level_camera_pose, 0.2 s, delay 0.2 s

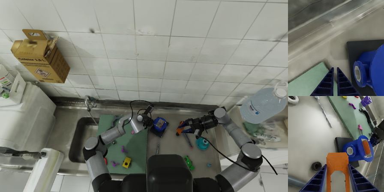R 242 1072 319, -81 56 -17, -55 -64 54, 43. L 29 1124 417, 37 83 41, 81 -7 -58, 9. Camera 1170, -1 88 48, 100 1 0
R561768330419556483445436554043 L507781354537583541581493442009

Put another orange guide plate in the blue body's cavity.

R561767332414551489453434559000 L507781354537583541581493442008
